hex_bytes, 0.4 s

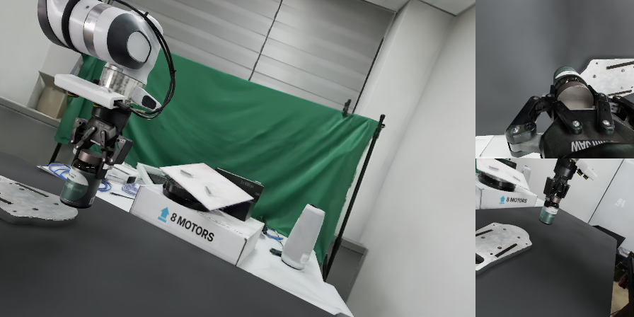R -284 159 588, 0 100 0, -97 0 25, 63. Camera 327, 1 2 100, 93 -38 0

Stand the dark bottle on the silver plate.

77AA23803800800800BAD
